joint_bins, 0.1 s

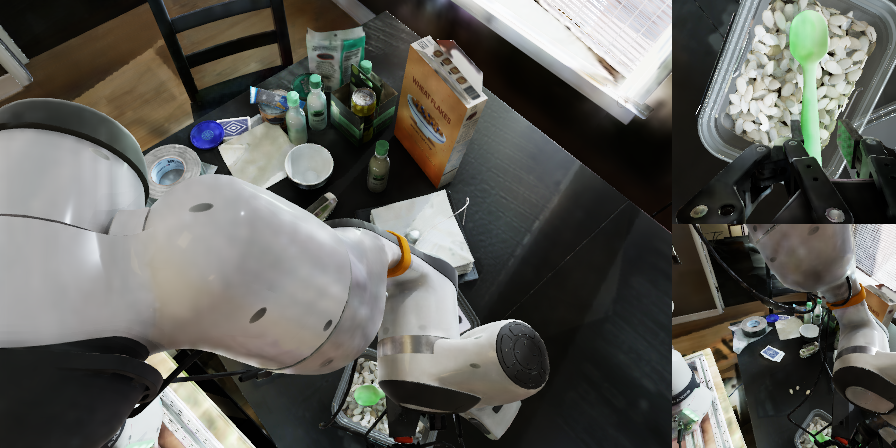R joints -25 27 -17 -124 13 139 -5, 373 -348 102, -12 13 -98, 72 70 0, 34. Camera 233 -298 901, 33 29 -90, 66 -75 -1

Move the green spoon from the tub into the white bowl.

128 128 128 127 128 129 128 98
